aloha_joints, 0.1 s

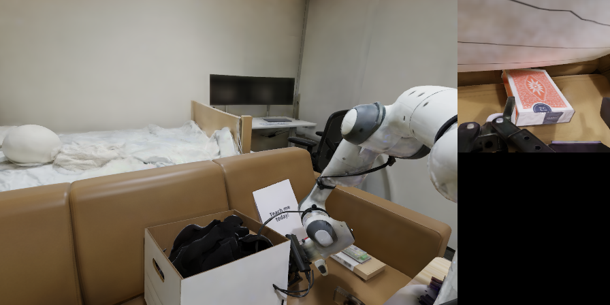R joints -40 80 14 -95 90 146 -26, 523 -104 34, 52 53 -67, 85 -28 44, 88. Camera 0 465 736, 80 -53 -27, -54 -84 3
[-0.690, 1.394, 0.251, -1.666, 1.570, 2.551, -0.459, 1.00]

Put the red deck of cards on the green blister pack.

[-0.683, 1.392, 0.248, -1.667, 1.562, 2.555, -0.447, 1.00]
